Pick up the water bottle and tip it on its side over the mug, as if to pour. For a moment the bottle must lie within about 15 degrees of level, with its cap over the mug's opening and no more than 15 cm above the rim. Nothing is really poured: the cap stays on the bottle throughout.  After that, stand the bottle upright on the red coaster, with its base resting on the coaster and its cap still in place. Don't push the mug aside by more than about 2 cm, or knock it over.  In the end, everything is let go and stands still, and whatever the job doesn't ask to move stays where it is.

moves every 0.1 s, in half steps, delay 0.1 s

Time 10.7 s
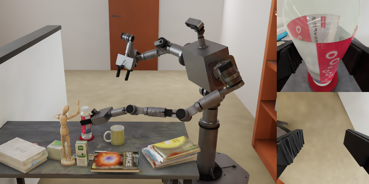C520 R464675804476596490418485556072e486657855 L415695662409535523525501597054e554668627

hold
hold
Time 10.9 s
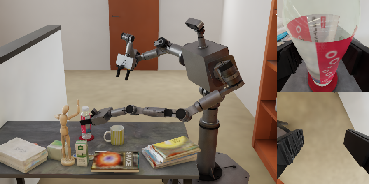C520 R464675804476596490418485556072e486657855 L415695662409534523525501597054e554668628

hold
L500500500500500500519
L500500500500500500519
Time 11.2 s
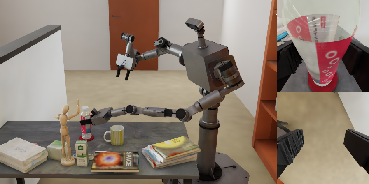C520 R464675804476596490418485556072e486657855 L415695662409534523525501597060e554668628

L500502500500500500506
hold
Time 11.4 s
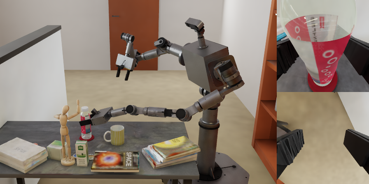C520 R464675804476596490418485556072e486657855 L415695662409534523525501597072e554668628

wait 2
L514494497
L528486493
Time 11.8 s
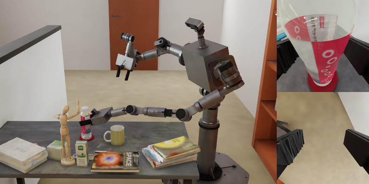C520 R464675804476596490418485556072e486657855 L416695662409535523525501597072e555669627

L552474485
L572464479
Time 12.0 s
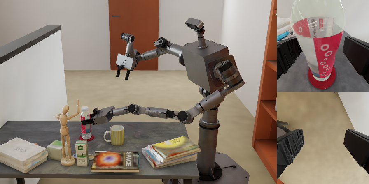C520 R464675804476596490418485556072e486657855 L419692661409535523525500597072e558671624

L573462480
L566462482
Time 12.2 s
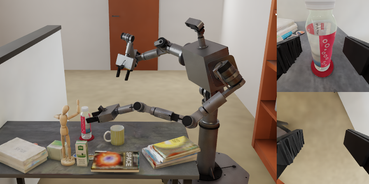C520 R464675804476596490418485556072e486657855 L427688659409535523524500597072e563675618

L545472487
L529482491
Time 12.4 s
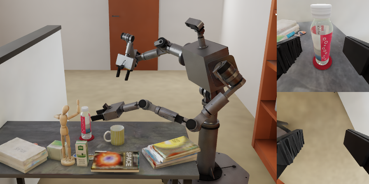C520 R464675804476596490418485556072e486657855 L433684657409534523524500597072e566677615

L512492496
hold
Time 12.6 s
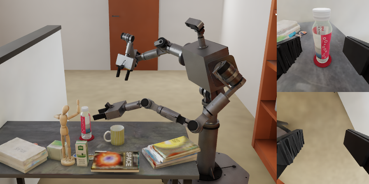C520 R464675804476596490418485556072e486657855 L436683657409534523525500597072e568678613

hold
hold
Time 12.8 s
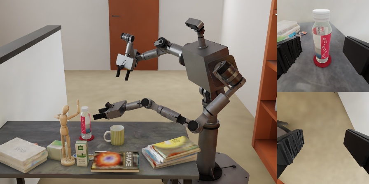C520 R464675804476596490418485556072e486657855 L436682657409534523525500597072e568678613

hold
hold
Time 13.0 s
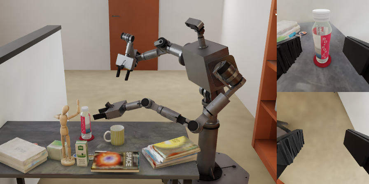C520 R464675804476596490418485556072e486657855 L436682657409534523525500597072e568678613

hold
hold
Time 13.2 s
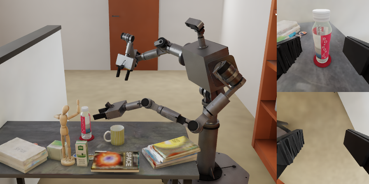C520 R464675804476596490418485556072e486657855 L436682657409534523525500597072e568678613

hold
hold
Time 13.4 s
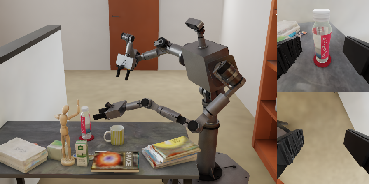C520 R464675804476596490418485556072e486657855 L436682657409534523525500597072e568678613

hold
hold
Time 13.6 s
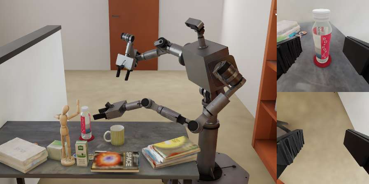C520 R464675804476596490418485556072e486657855 L436682657409534523525500597072e568678613

hold
hold
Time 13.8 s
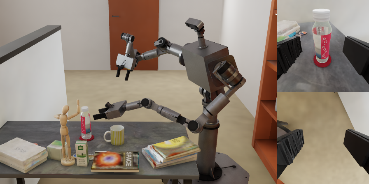C520 R464675804476596490418485556072e486657855 L436682657409534523525500597072e568678613

done
